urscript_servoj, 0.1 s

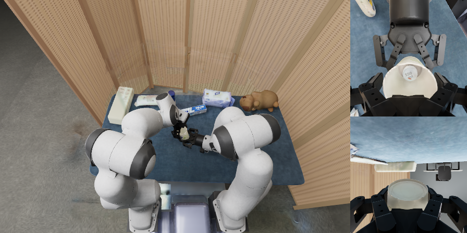R joints 38 14 -23 -159 127 105 -34, 389 17 127, 40 88 -24, -91 42 0, 55. L joints 6 -2 -30 -143 -34 135 72, 391 13 167, -17 -34 -93, -90 43 1, 85. Camera -128 38 1174, 54 2 -84, 0 -100 -2
servoj([0.6547, 0.2405, -0.4052, -2.7693, 2.2225, 1.8364, -0.5981]) # right
rq_move(90) # right
servoj([0.1085, -0.0287, -0.5199, -2.4939, -0.5885, 2.3608, 1.2626]) # left
rq_move(0) # left

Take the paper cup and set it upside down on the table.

servoj([0.6549, 0.2378, -0.4061, -2.7666, 2.2235, 1.8407, -0.5977]) # right
